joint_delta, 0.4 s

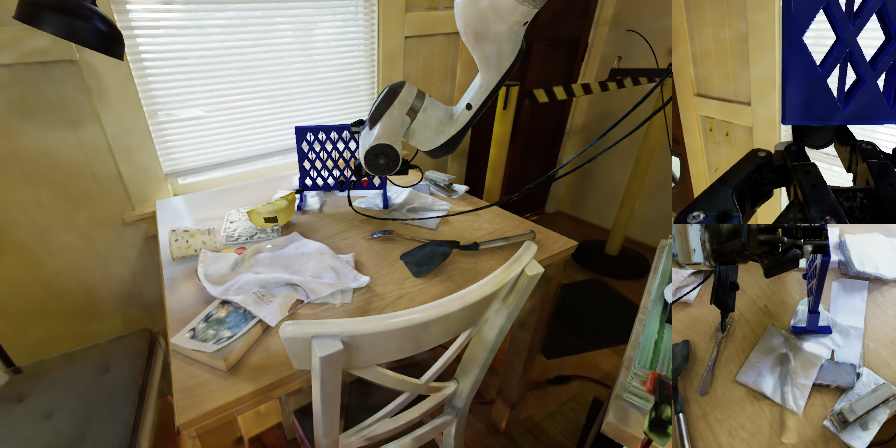R joints 45 40 -34 -106 -97 120 148, 743 -21 258, 65 -76 0, 76 65 -1, 30. Camera 132 741 470, 64 -60 -48, -71 -70 -6

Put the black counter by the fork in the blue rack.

R500501500501500500501521
